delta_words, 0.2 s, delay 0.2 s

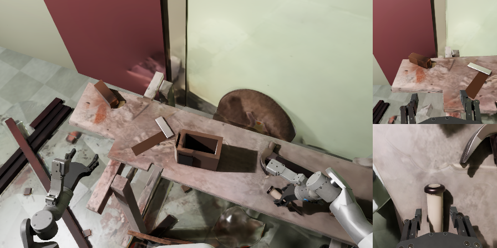R 351 1144 315, -20 96 17, 63 -1 78, 49. L -329 987 408, 23 24 94, 97 1 -24, 72. Camera 1171, 1 88 47, 100 -1 0

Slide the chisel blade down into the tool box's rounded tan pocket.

R left 1 down 14 tipaway 0 close 1
